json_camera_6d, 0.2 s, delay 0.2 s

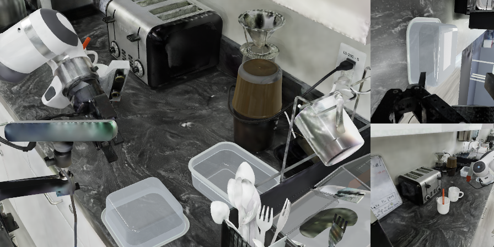R -142 58 1020, 49 82 -31, 27 -48 -84, 78. Camera 761, 0 -80 -59
{"arm": {"position": [-0.142, 0.058, 1.020], "rotation": [0.831, -0.325, 0.451, 0.267, -0.478, -0.837], "gripper": 0.078}}

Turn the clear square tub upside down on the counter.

{"arm": {"position": [-0.140, 0.058, 1.020], "rotation": [0.831, -0.327, 0.450, 0.265, -0.478, -0.837], "gripper": 0.078}}
